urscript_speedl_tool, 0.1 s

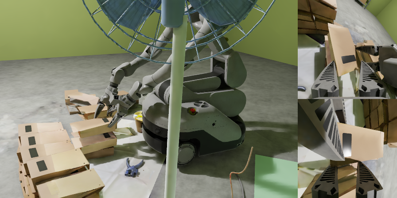R -323 735 1617, -36 92 -18, -83 -40 -39, 82. L -257 704 1546, -62 72 30, -13 -47 87, 101. Camera 936, 0 34 94, 100 0 0

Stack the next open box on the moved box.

speedl(in_tool([0.012, -0.016, 0.047, 0.00, 0.00, 0.00]), a=5) # right
rq_move(81) # right
speedl(in_tool([-0.022, -0.031, 0.030, 0.00, 0.00, 0.00]), a=5) # left
rq_move(42) # left
